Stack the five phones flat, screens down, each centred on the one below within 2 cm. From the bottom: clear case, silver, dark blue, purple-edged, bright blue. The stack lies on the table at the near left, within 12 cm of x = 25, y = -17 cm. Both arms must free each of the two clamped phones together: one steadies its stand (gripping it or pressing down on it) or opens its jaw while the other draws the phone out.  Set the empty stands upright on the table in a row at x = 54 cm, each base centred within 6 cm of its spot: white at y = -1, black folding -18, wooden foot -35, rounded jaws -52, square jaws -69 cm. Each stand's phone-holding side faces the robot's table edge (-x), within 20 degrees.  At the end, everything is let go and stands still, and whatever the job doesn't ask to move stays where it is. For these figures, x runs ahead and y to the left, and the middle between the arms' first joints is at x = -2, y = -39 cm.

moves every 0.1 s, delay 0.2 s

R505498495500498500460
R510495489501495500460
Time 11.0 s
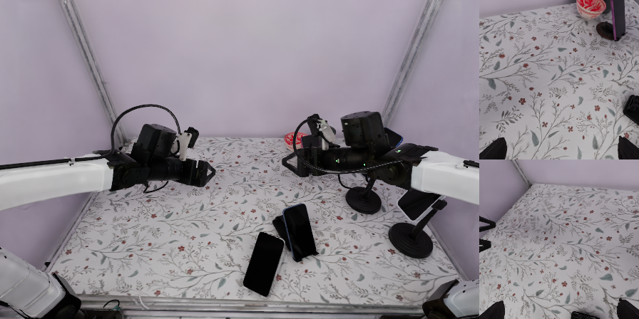C539 R537605381436549559577535554095 L473618388550559563585481450095

R530487481501495500468
R548476474502495501492
R562465471503498502495
R566462468503499502500
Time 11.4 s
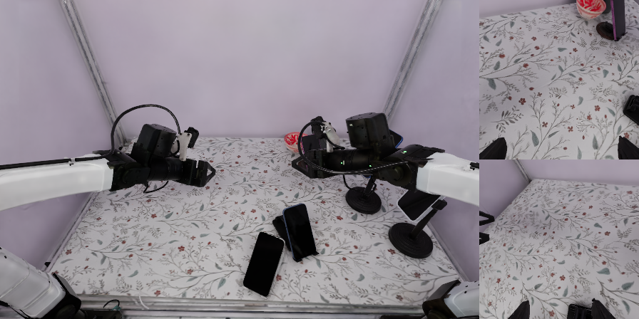C539 R542605379436550558576535554051 L473618388550559563585481450095

R564468465502501502500
R561471464501503502500
R558468464504506503500
R557462464507508504500
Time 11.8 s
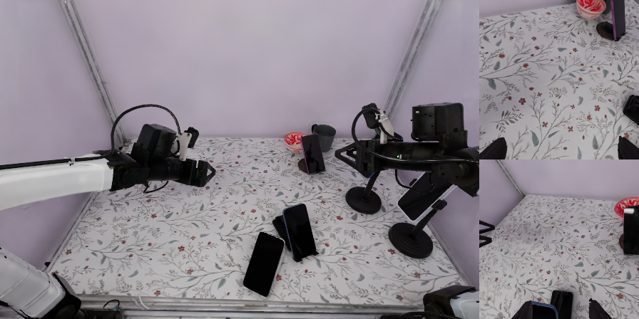C539 R565593373440545566580534550048 L473618388550559563585481450095

R555460465509511505500
R553461466510512506500
R547468469510512506500
R543473471511511506500
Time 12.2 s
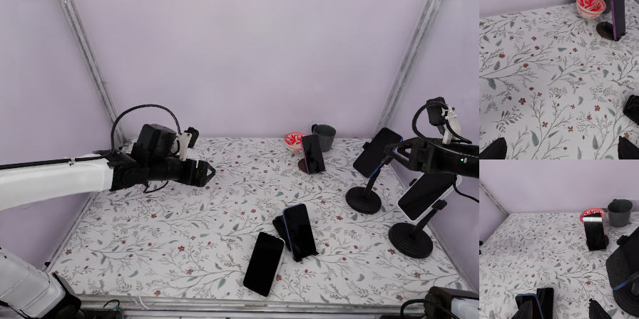C539 R589583365453538580587534535048 L473618388550559563585481450095

R538482472511511506500
R536487473512512506500
R529507472513513503500
R525528472513513500500
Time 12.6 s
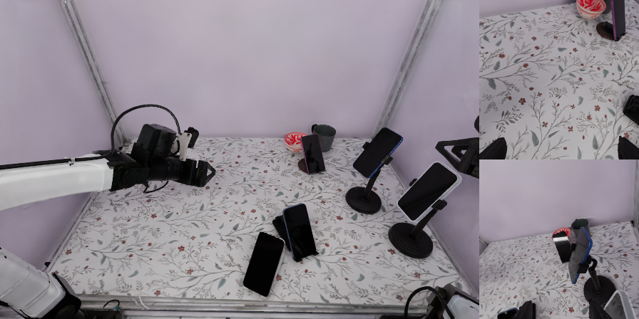C539 R609576357474527593592535516048 L473618388550559563585481450095

R513550477510508500500
R505555482508503499500
R496541490506498499500
R492527494504496500500
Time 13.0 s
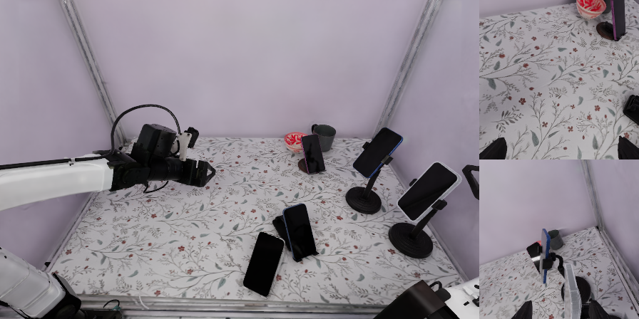C539 R620589348495520598592538497048 L473618388550559563585481450095

R490509497504495500500
R491501498504495500500
R491498499503495501500
R492498499503496502500
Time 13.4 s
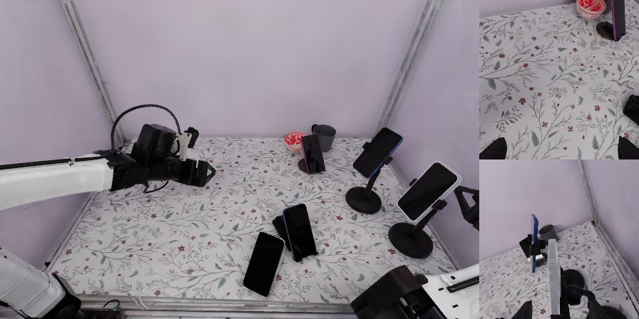C539 R621598346496518598593538497048 L473618388550559563585481450095

R493498500503496502500
R494497500503497503500
R495497500502497502500
R497499500502498502500
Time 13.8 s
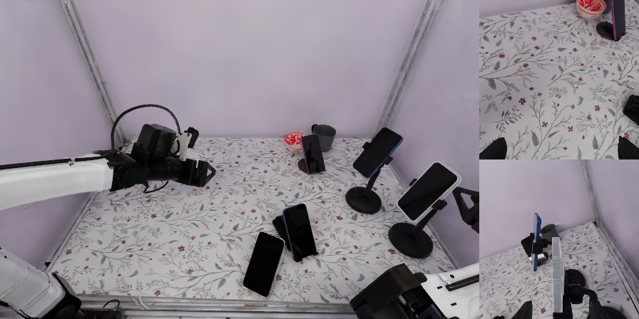C539 R620598346495517598593537499048 L473618388550559563585481450095

hold
hold
hold
hold
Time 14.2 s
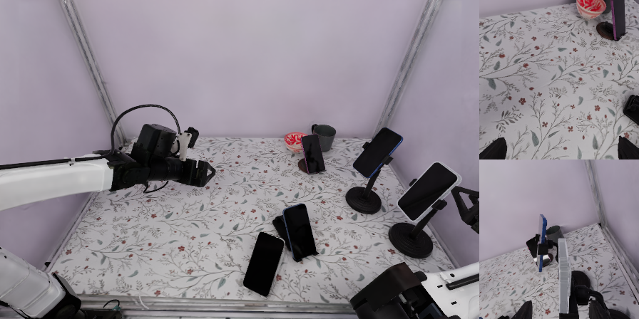C539 R619598346492515599592538502048 L473618388550559563585481450095

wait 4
R504502501498503504500
R506505503496505508500
R507506509497505505500
R507506514497505499500
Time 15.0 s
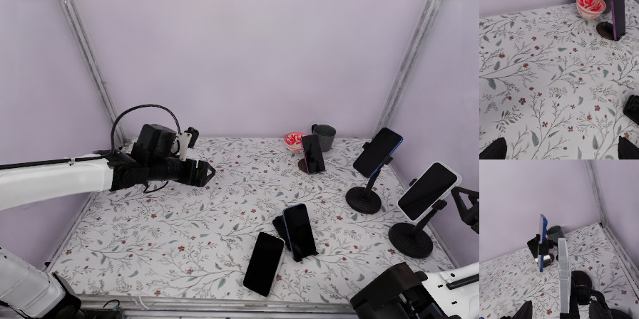C539 R619598346492515599591541501048 L473618388550559563585481450095

R507503520499504495500
R511499524501506493500
R512496526502506493500
R510493527503506492500
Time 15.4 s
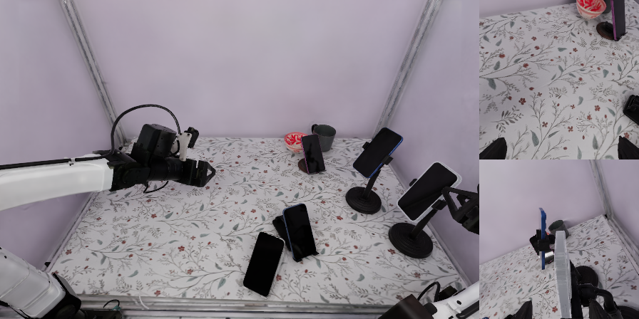C539 R617602350488518598589545503048 L473618388550559563585481450095

R510489524504506492500
R510490521505506494500
R512491514504507495500
R512491508504507495500
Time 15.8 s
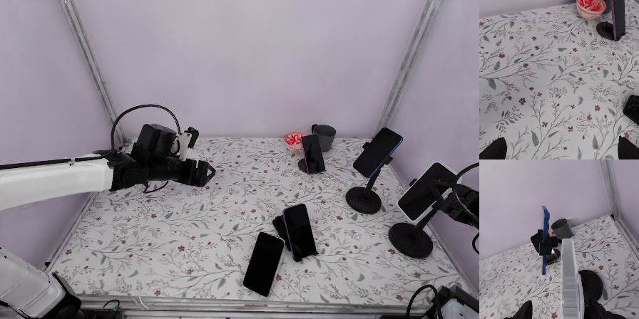C539 R615603358485518597590543506048 L473618388550559563585481450095

R511489504504506495500
R509491503503505496500
R507492502503505496500
R507493502502505496500
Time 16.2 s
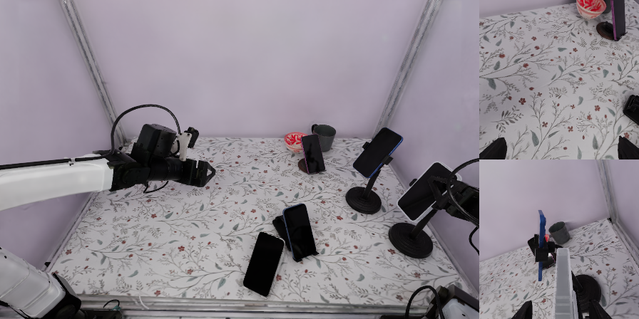C539 R616603360486517598591542505048 L473618388550559563585481450095

R506493502502504497500
R503494501502502497500
R501495500
R500496500
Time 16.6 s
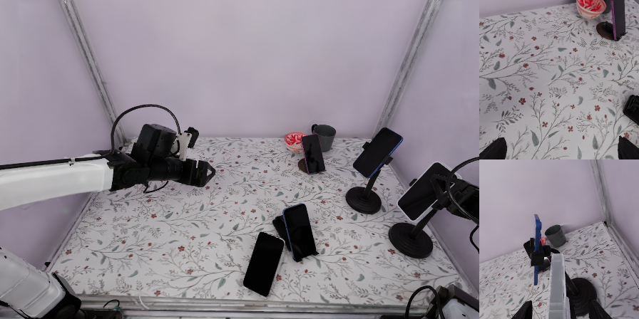C539 R618602360490516598592540502048 L473618388550559563585481450095

R499497499
R499498499
R498498499
hold
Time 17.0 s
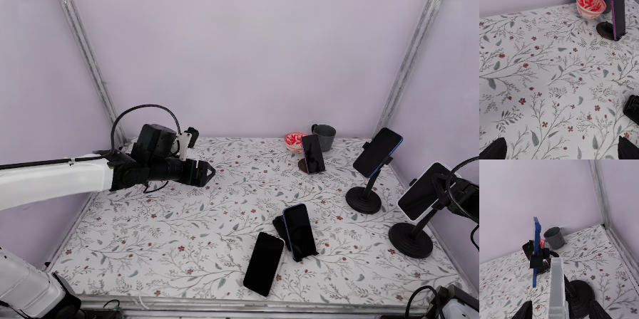C539 R618602360491516598592539502048 L473618388550559563585481450095

hold
hold
hold
R500500500500500501460
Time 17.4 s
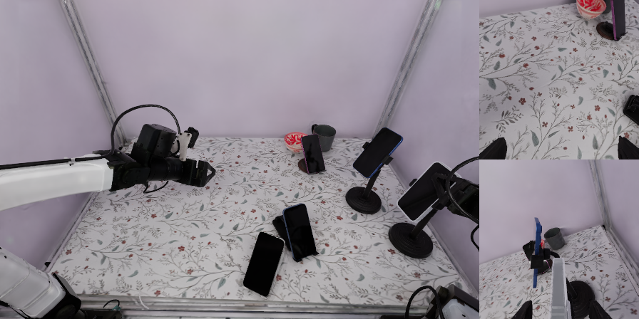C539 R618601360491515598592539502048 L473618388550559563585481450095

R500500500500500501460
R500500500500500501467
R501500500500500500489
R501500500500501500489
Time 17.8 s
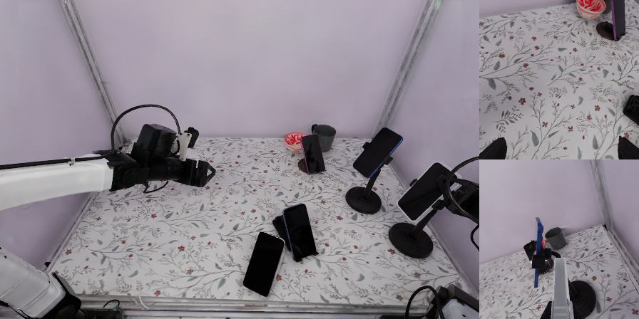C539 R618601360490515598592539503011 L473618388550559563585481450095

R501500500500501500489
R500496500
R500491500
R500481500
R500470500
R500462501
R499455501503499497490
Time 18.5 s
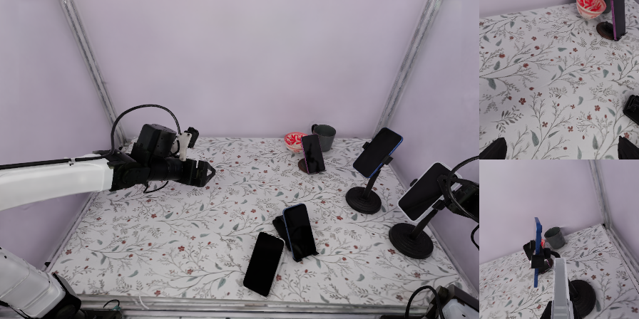C539 R618601360491517598591540501011 L473618388550559563585481450095

R498455501506498495490
R497454501508498493490
R497459501510497491490
R497464501510497491490
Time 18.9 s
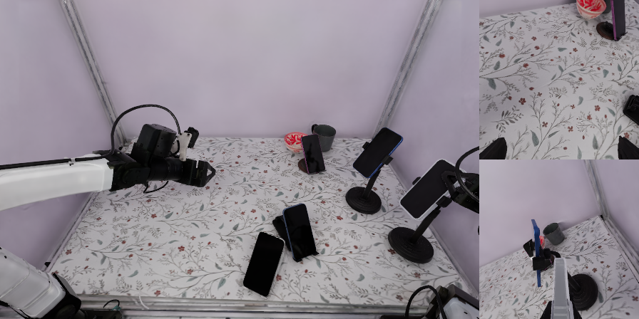C539 R619598360492523597589546496011 L473618388550559563585481450095

R497467502510497491490
R497467502510497491490
R498466502510497491490
R498466502510497491490
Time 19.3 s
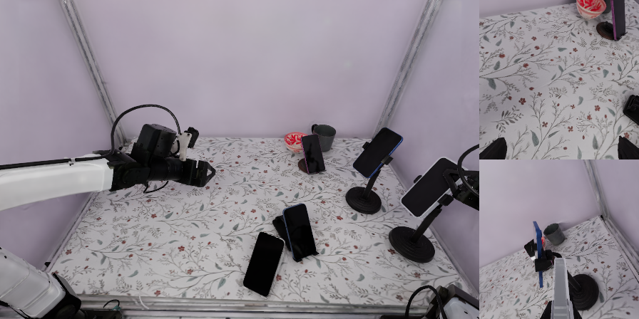C539 R619597360492524597588546496011 L473618388550559563585481450095

R497467502510497491490
R497474502509497492490
R498482502507497494490
R498488501506498495490
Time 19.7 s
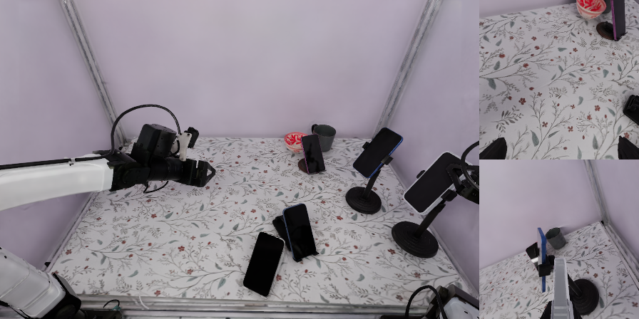C539 R619592360492521597590544498011 L473618388550559563585481450095

R498491501504499496490
R500494500503500497490
R501498501
hold
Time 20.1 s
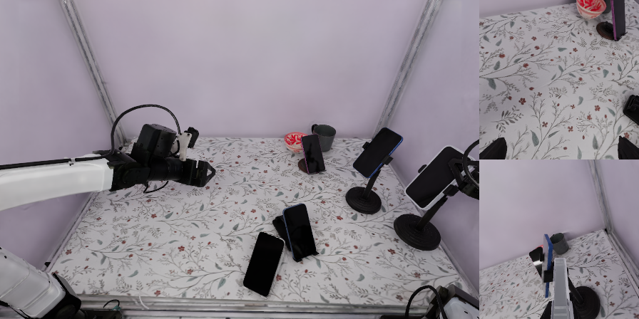C539 R618589360491517598591541502011 L473618388550559563585481450095

hold
R501502500
R501503500
R501503500
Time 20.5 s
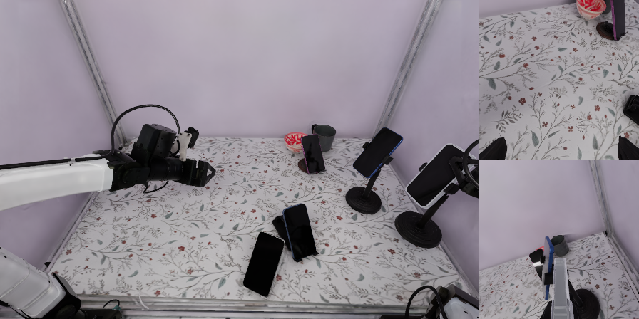C539 R618588361491516598592539502011 L473618388550559563585481450095

R501503500
R501503500
R501503500
R501503500
R499497500499500500490
R497491501499499500490
R487485504499492499490
R477479507498487499490
R463480513498479499490
R452486516497473499490
R442491517496469499490
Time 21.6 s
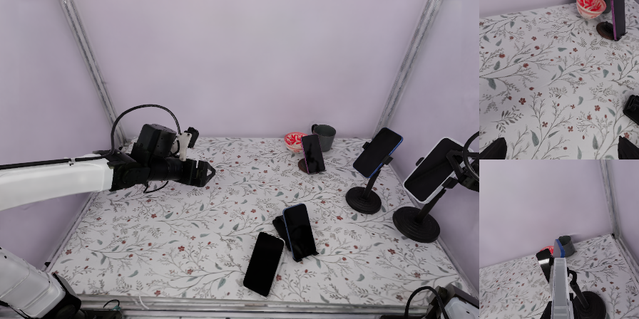C539 R614583362484515597592538509011 L473618388550559563585481450095

R438493516496468499490
R436492515498468498490
R435491515499468498490
R435489514501468498490
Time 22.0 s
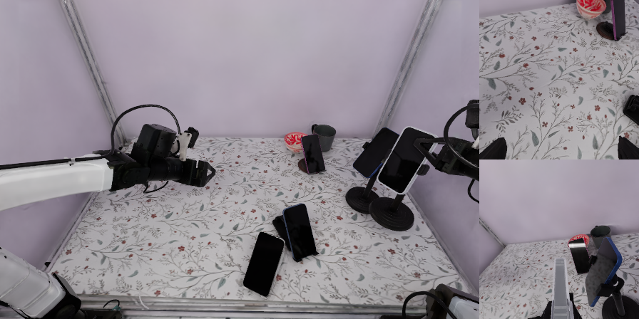C539 R597581369455520587585539535011 L473618388550559563585481450095

R434485515504467499490
R433483516506466499490
R432482515507466500490
R431482514507465501490
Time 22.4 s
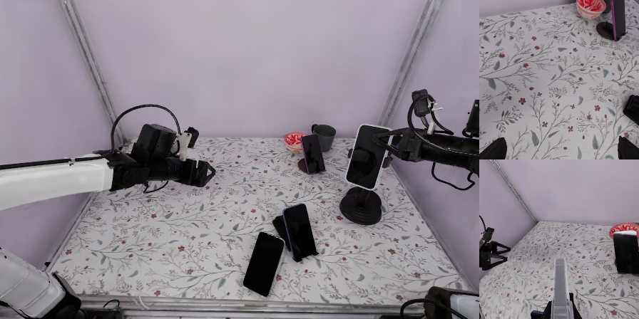C539 R576582375429525566569542558011 L473618388550559563585481450095

R431482512507465502490
R431484510506464503490
R431485509506464504490
R432488507506464505490
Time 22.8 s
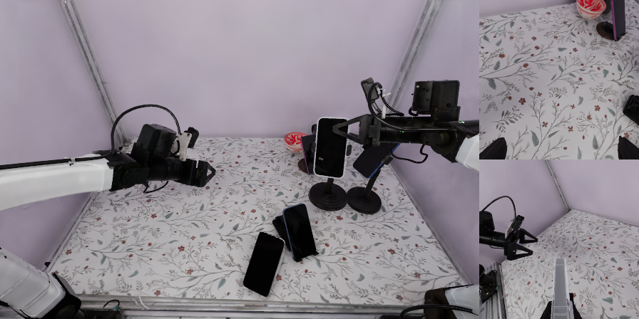C539 R555581383412524541547541578011 L473618388550559563585481450095

R433491506505463505490
R435496504504464506490
R438501503502464505490
R447515499496469504490
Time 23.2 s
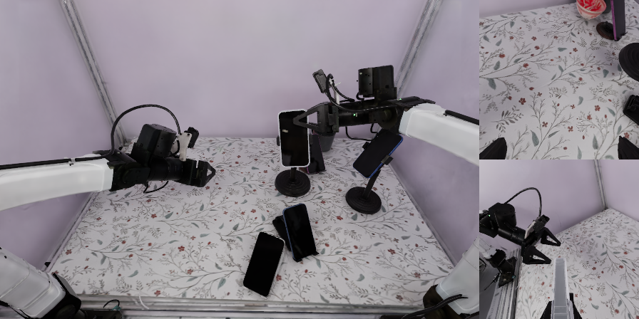C539 R532580392403520512519537591011 L473618388550559563585481450095

R455524496490473502490
R474533488489480501490
R487535483490486501490
R500529480492490501490
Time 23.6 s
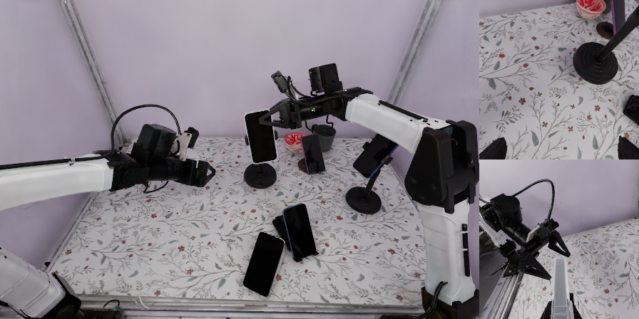C539 R512587400402519488495533594011 L473618388550559563585481450095

R505521479494492503490
R507514482496492504490
R506511483497493505490
R506507484497493504490
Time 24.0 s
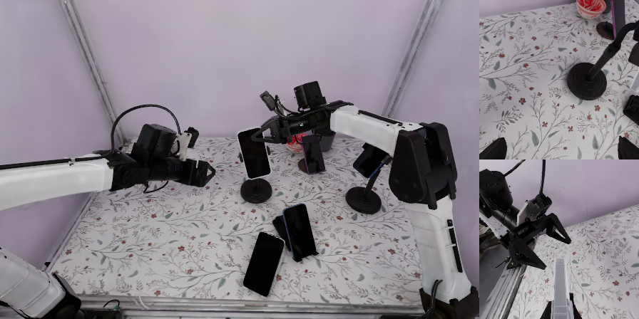C539 R509600399404520483492539592011 L473618388550559563585481450095

R507510484495494502490
R508510486493496500490
R508509486493496499490
R508509486492497499490
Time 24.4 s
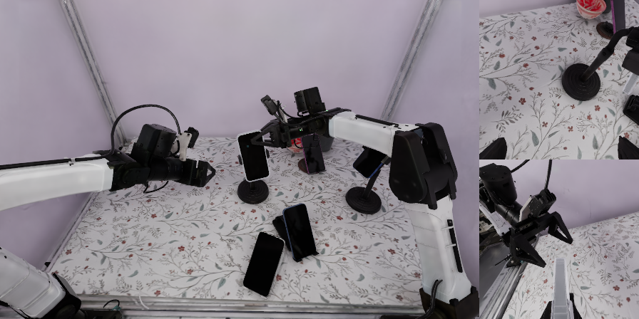C539 R509601398403516480487535593011 L473618388550559563585481450095

R508510486491497498490
R508510486491497498490
R508510486490498497490
R507510486490498497490
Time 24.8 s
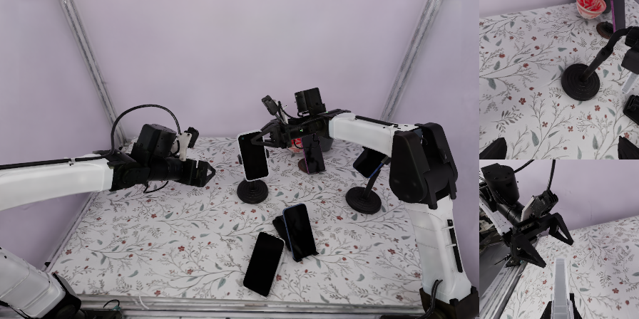C539 R509601398403515480485533593011 L473618388550559563585481450095

R506510489489499496490
R504510491489499496490
R503510493489499496490
R503509493489499496490
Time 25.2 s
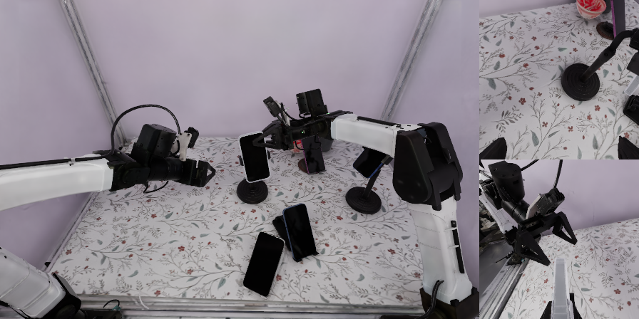C539 R510601396403514478484531594011 L473618388550559563585481450095

R502509494489500496490
R501509496491500496490
R501508497493500496490
R500508499494501497490
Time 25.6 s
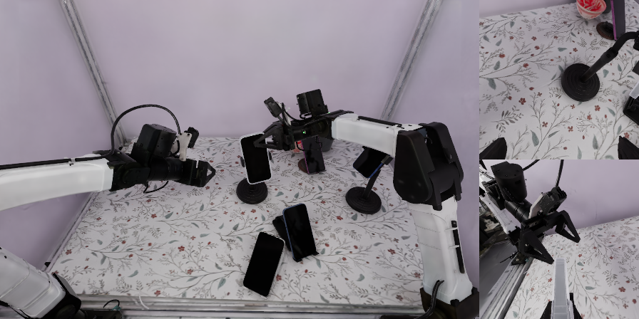C539 R511601395404514477483534592011 L473618388550559563585481450095

R500507501496501497490
R499507502496502497490
R499507502496502497490
R499506502497502497490
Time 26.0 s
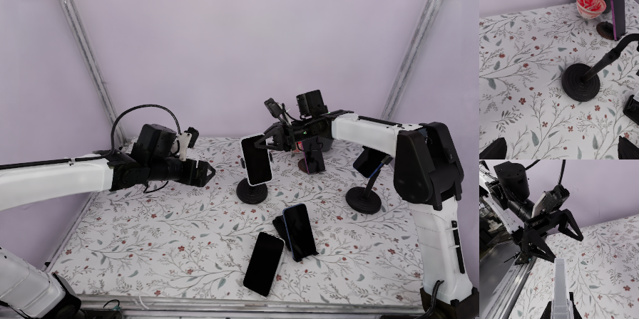C539 R511601394404514475482536591011 L473618388550559563585481450095

R499506502497502497490
R499506502497502498490
R499506502498502498490
R499506502
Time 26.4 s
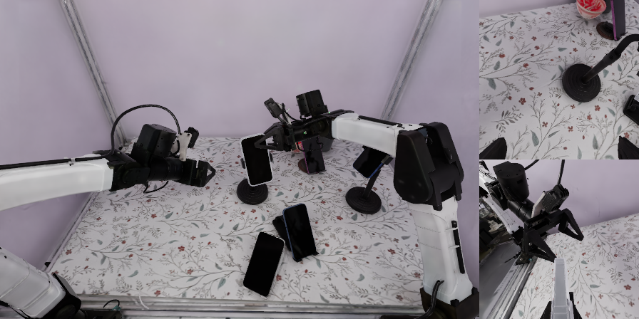C539 R511601394404514476482537591011 L473618388550559563585481450095

R499505502
R500505501
R500505501
R500505501
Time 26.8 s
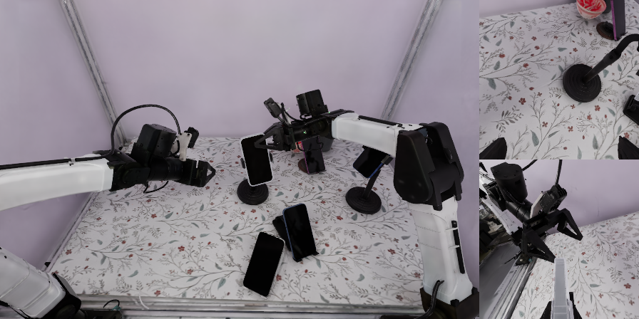C539 R511601395404515476483538591011 L473618388550559563585481450095

R500505501
R500505500
R500504500
R500504500
R499504501
R500504501
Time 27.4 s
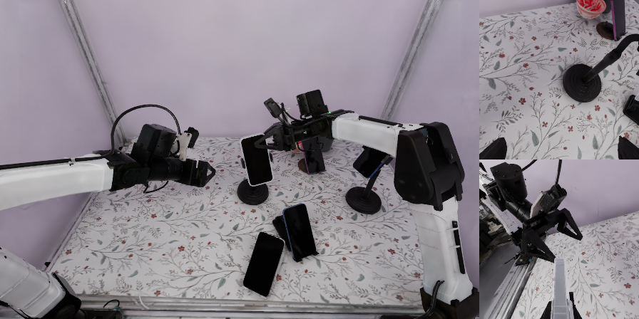C539 R511601395404515476484538591011 L473618388550559563585481450095

R500504501
R499504501
R499504501
R500504501
R500504501
R500504501499500499540 L500500500500500500468
R499504501499500499540 L500500500500500500468
R499501501501499501540 L500500500500500500479
R498495502505498503540
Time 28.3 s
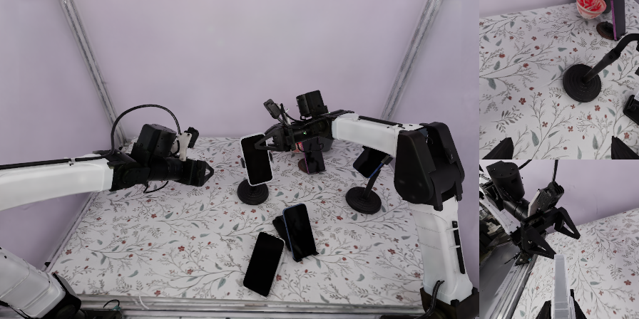C539 R511603394404516477485542590033 L473618388550559563585481450074

R498495503506499503540
R497496505506500502526
R498488503509498505505
R498489504509499504500
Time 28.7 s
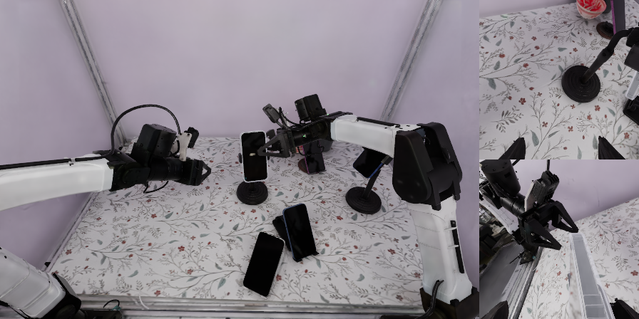C539 R512605394405517476486547587090 L473618388550559563585481450063

R498488504508499504500
R498488503507499504500
R499487502506499504500
R500485500506499504500 L505503500502503499500
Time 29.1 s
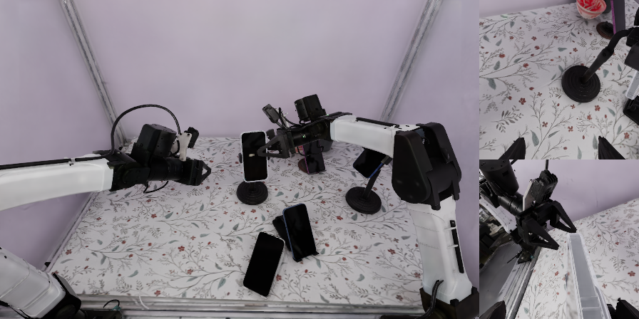C539 R511606394404518477487546588093 L473618388550559563585481450063

R500486500505499504500 L509507501503506498500
R501487499503499503500 L516514504508510496500
R501489498502499502500 L523520507513513493500
R508487498504498503500 L528521509517516490500
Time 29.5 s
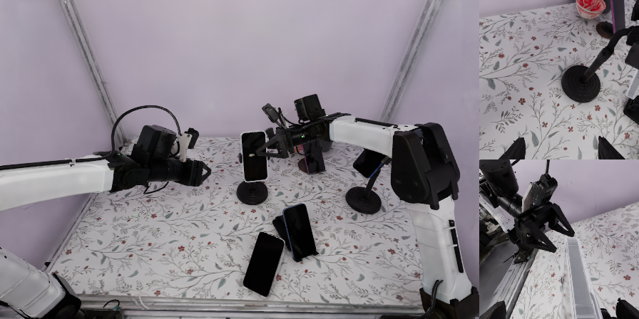C539 R511606395404517477486542590093 L474619388551558563584482449063

R514485498507497504500 L531516511521518488500
R525486501505497503500 L532505513524519485500
R535489504501499500500 L532498515527519483500
R546494509492505495500 L530495515528519482500
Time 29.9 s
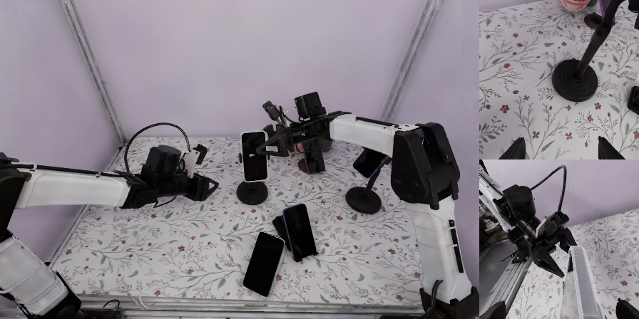C539 R511603395404516477484536592093 L479632388561552560576482438063

R551505511483509491500 L530495513528520482500
R546513510482518487500 L530498515529519482500
R539511509488525485500 L531500516531518482500
R527501504497533484500 L537506520528515484500
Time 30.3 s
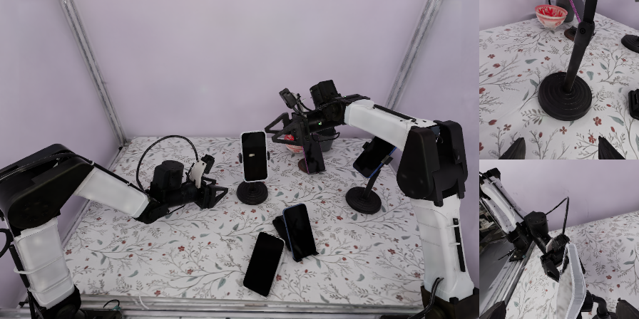C539 R523597400403518482490535593093 L486641393575534557564485424063

R519479504509539484500 L544505524527512484500
R508468505515542485500 L540494521522509486500
R500470506516543486500 L532490514518506489500
R494484506512543486500 L522484503513505493500
